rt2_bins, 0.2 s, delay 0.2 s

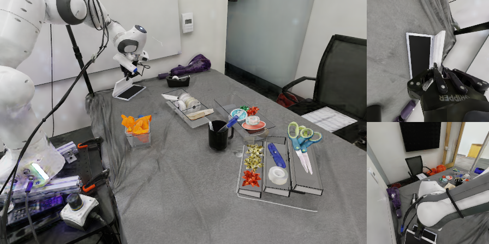R 456 566 103, -30 41 -86, -52 68 51, 10. Camera 246 -732 618, 33 75 -57, 89 -44 -7

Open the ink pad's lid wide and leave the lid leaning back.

0 124 123 129 123 121 154 255
